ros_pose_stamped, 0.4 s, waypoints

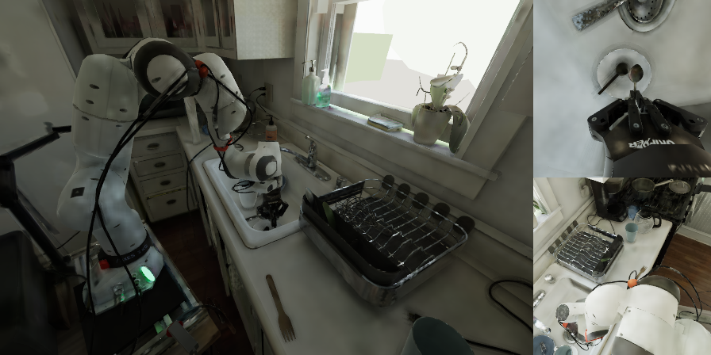R 470 -151 -96, -12 -21 -97, 86 -51 0, 6. Camera -3 -599 553, 58 60 -54, 72 -70 0
pose: {position: {x: 0.4698, y: -0.1510, z: -0.0959}, orientation: {x: 0.862, y: 0.492, z: -0.105, w: 0.062}}
gripper: {position: 0.0060}

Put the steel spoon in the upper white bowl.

pose: {position: {x: 0.4716, y: -0.1536, z: -0.1186}, orientation: {x: 0.862, y: 0.491, z: -0.104, w: 0.063}}
gripper: {position: 0.0004}
